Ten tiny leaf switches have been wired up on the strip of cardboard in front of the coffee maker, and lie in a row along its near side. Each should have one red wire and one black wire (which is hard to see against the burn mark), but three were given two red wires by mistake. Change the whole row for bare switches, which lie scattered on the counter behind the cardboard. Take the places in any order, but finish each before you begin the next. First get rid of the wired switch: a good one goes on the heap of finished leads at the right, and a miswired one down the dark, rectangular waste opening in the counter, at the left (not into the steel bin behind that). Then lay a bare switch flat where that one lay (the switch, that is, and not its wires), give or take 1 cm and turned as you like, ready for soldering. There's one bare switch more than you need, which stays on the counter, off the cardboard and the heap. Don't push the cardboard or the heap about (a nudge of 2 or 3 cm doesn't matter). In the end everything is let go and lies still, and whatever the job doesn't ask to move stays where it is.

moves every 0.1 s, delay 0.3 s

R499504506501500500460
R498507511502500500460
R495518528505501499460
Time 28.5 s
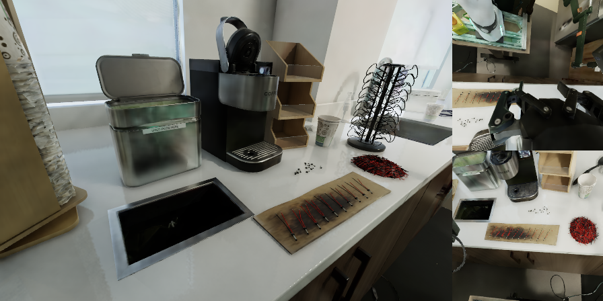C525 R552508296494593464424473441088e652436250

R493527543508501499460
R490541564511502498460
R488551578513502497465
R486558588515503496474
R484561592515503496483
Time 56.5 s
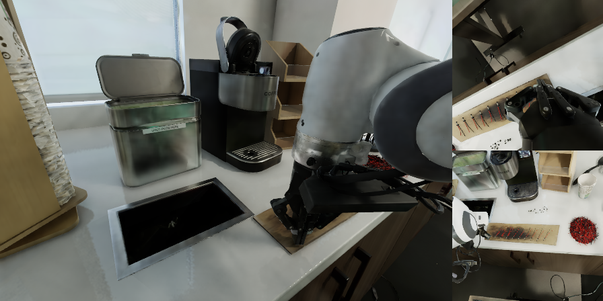C525 R537580323500600500400500493005e614437282

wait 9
R499502500
R499503500
R499505500
R499505500
R498505501
R498503501
R497502502
R497502502
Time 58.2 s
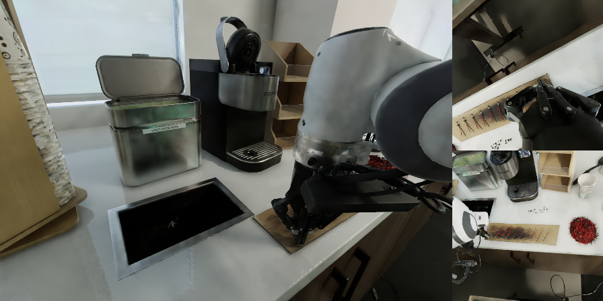C525 R537580323500600500400500493005e614437282

R497502502
R497501502
R497501502
R497501502
R498500501
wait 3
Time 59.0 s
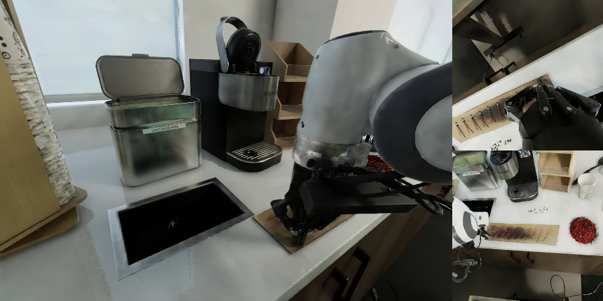C525 R537581323500600500400500493005e614437283

hold
R500500500500500500517
R500500500500500500517
R500495500500500500516
R500491500500500500507
R502486501
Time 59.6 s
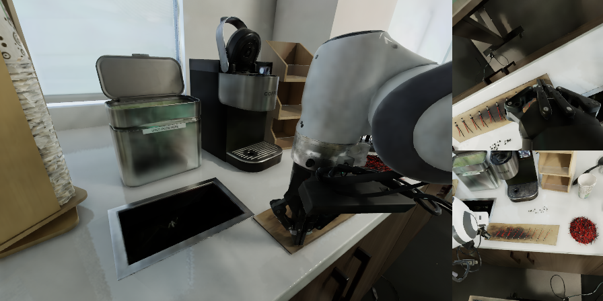C525 R537581324500600500400500493015e614437283

R505482502
R515484510
R526486516
R529492518
R530497515
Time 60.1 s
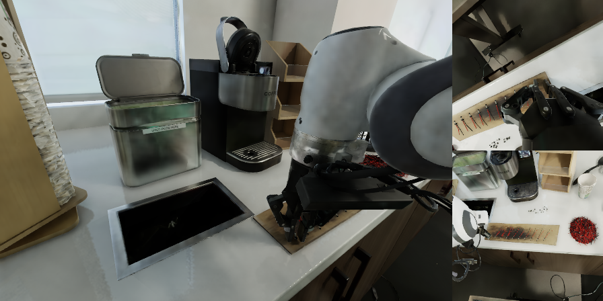C525 R536579325499600501400499494022e614437283

R524502507
R518505500
R512505496
R508505495
R506504497
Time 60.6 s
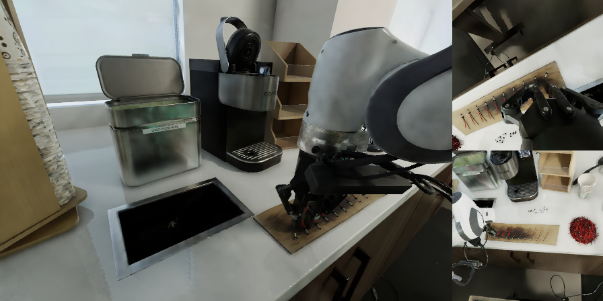C525 R542579332500600501400500494022e616436283

R505504498
R505503498
R505502498
R505501498
R505501498
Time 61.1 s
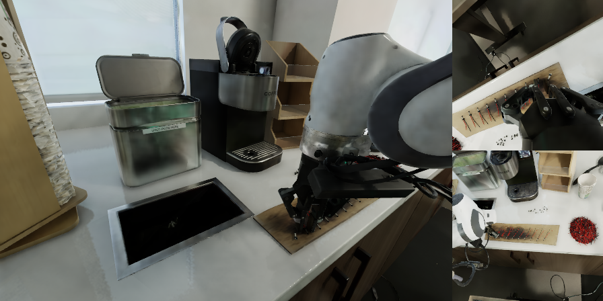C525 R543581331501600500400501494022e615437284

R505501498
R505500498
R505500498
R505500498
R505500498
R505500498
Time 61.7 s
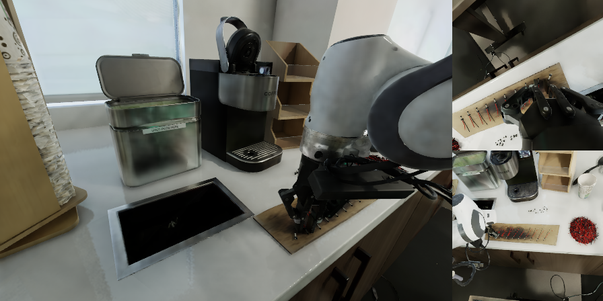C525 R543581331500600500400500493022e615437284

R505500498
R505500498
R505501498499501500477
R505501498499501500477
R505501498499501500480
R504501497499500500489
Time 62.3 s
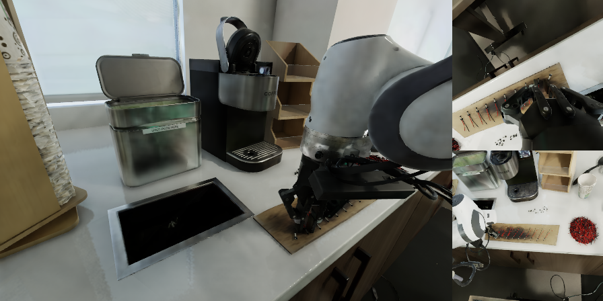C525 R543581331500600500400500493019e615437284

R503496496499500500495
R503491496499500500495
R502482497499500500495
R500472497
R489471499
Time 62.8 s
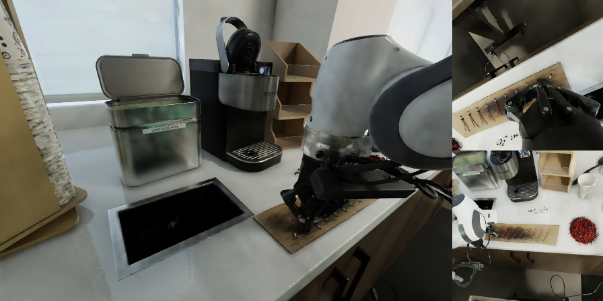C525 R544581332500600500400500493004e616436283

R478473501
R457479506
R441486510
R423493515498502498495
R410500518498502497495
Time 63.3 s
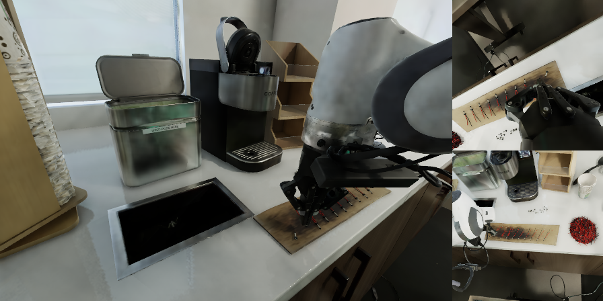C525 R540575332498600501400498492004e616436283

R404504520498502496495
R402506522499502496495
R412510521499502496495
R422512520500502496495
R442515516500502496495
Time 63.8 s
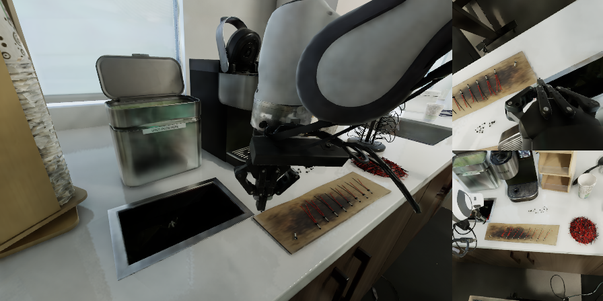C525 R513571337497600500400497492004e604443290

R457516513500502496495
R473513509500502496495
R484508506501503497495
R490502503501502497495
R493498502501502497495
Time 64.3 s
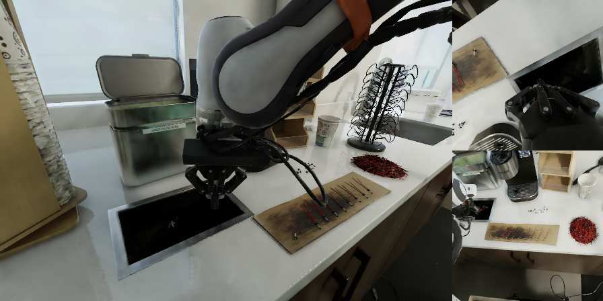C525 R493577342498600499400498491004e590453297

R494495501501502497495
R495495501501502497495
R496496500501502497495
R496497500501502497495
R497499500
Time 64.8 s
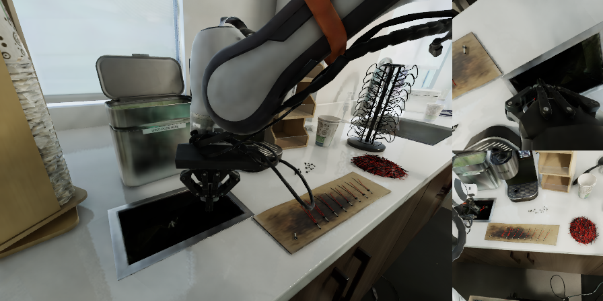C525 R492578343498600498400498492004e588456299

hold
R500501502
R501501502
R502500502
hold
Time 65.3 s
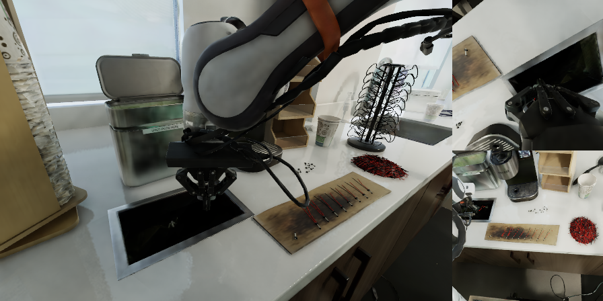C525 R490578343501600499400501494004e587457299

hold
hold
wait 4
R501499499500499501518
R501499499500499501518
R501494499500499501518
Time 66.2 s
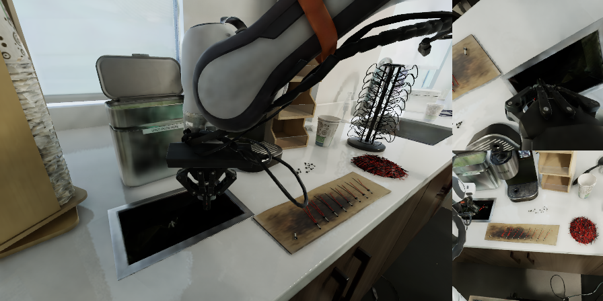C525 R491578343501600499400501494004e586457299

R501490499500499501508
R509488501500502500500
R517487503500504500500
R537491506500510500507
R554494508499516500507
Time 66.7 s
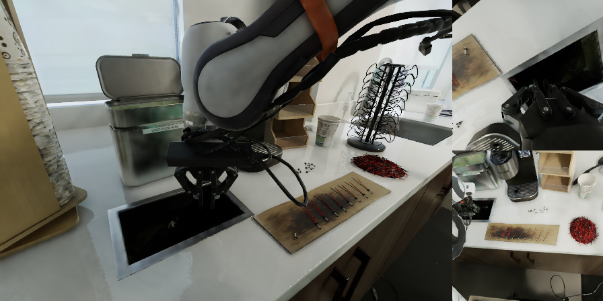C525 R490577343500600500400500494023e587456299

R574496511499523501505
R587496514499528502500
R593496519500530503500
R595496521500532503500
R591495527501532504500
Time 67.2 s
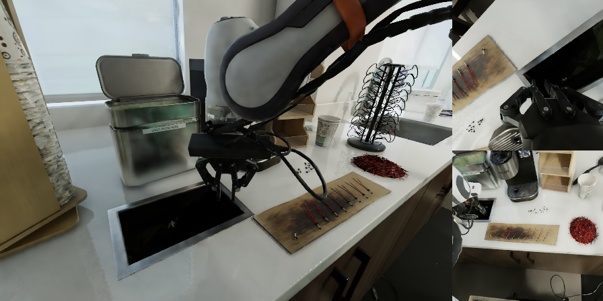C525 R508575350503600500401503512030e595450297

R585496531501533504500
R578496540501533504500
R571497548501533504500
R564498556501532504500
R559499562501532503500
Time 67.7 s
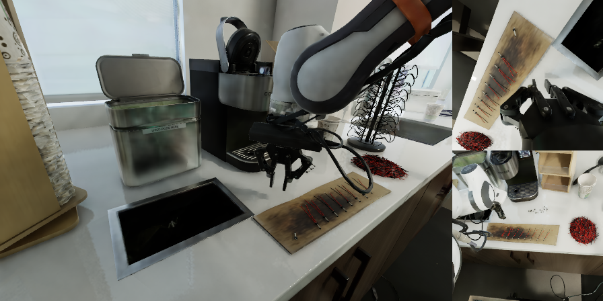C525 R542575364503600499413503549030e608443295

R549502558501528503500
R539505555501525503500
R524512543500519502500
R514519533500515502500
R503521521500510501500
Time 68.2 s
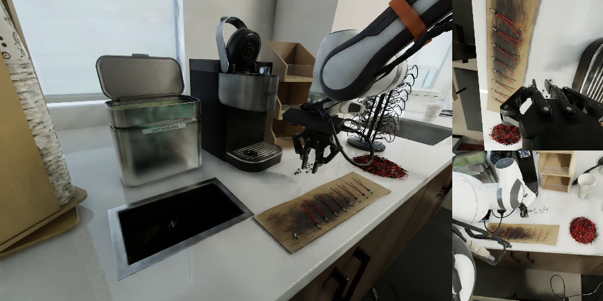C525 R567573385501600500436501577030e614442299

R497520513500506501500
R493515510501504501500
R493510508501503502500
R493506507501503502500
R493505506501502502500
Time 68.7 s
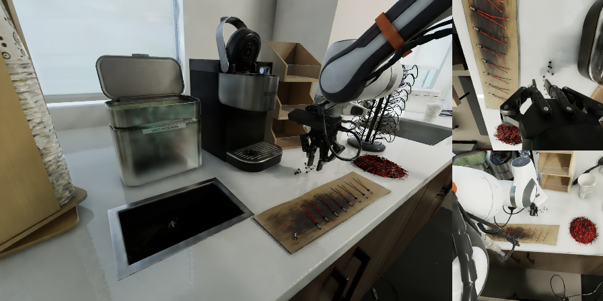C525 R572578392502600499445502584030e613444304

R493505506501502502500
R494505506501502502500
R494505505
R496504503
R497502502
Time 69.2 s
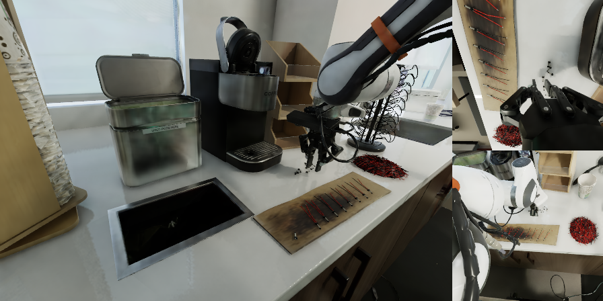C525 R571578393501600499446501584030e612445305

hold
hold
hold
hold
hold
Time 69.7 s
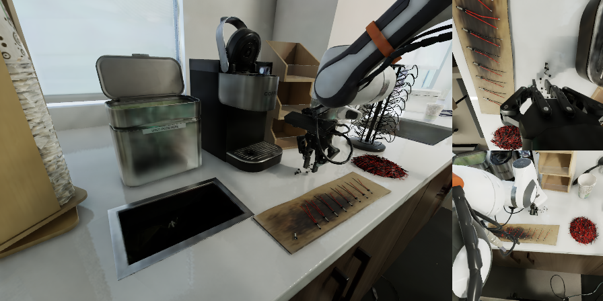C525 R570580394500600500447500585030e611446306

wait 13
R500501499500500500493
R498502500500500500493
R498505500500500500495
R499508500
R499509500
